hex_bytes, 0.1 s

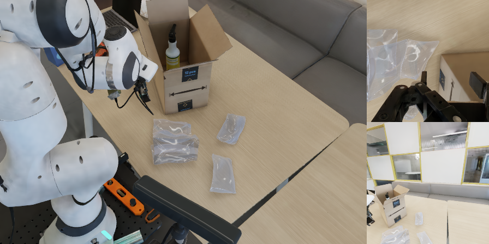R -138 857 818, 14 96 23, -28 -18 94, 68. Camera 1098, 0 78 62, 100 -1 0

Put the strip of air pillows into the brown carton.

7A07A087F82B80D8903C1
